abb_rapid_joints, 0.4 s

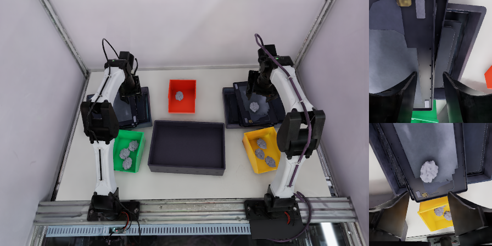R joints 3 113 108 -65 5 13, 425 -291 162, 35 -7 -93, -18 -98 1, 68. L joints -5 136 127 -67 -6 -17, 490 268 83, 26 7 -96, 22 -97 -1, 45. Camera -174 -1 953, 52 3 -85, -1 -100 -3
T_ROB_R: MoveAbsJ [3.2,112.6,107.9,-65.0,5.1,12.6], vmax, fine, tool0;
T_ROB_R: g_MoveTo 68.3;
T_ROB_L: MoveAbsJ [-5.3,136.0,127.3,-66.7,-6.0,-17.3], vmax, fine, tool0;
T_ROB_L: g_MoveTo 45.3;

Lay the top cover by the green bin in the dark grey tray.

T_ROB_R: g_MoveTo 67.8;
T_ROB_L: MoveAbsJ [-5.5,135.3,127.0,-68.2,-5.8,-17.4], vmax, fine, tool0;
T_ROB_L: g_MoveTo 45.1;
